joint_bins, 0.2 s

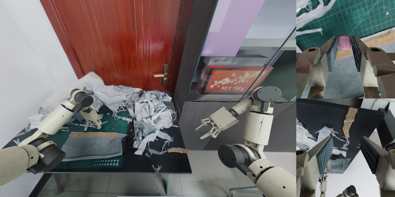R joints 163 -99 98 79 41 -140 -60, 437 -299 166, -8 58 -81, -99 -15 -1, 41. L joints -138 -91 123 -77 -22 109 -17, 551 354 63, 7 -2 -100, -32 -95 0, 21. Base. Camera 121 -2 675, 78 0 -63, 0 -100 1

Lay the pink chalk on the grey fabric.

128 128 128 128 128 128 128 140 133 136 128 118 123 128 124 33 128 128 128
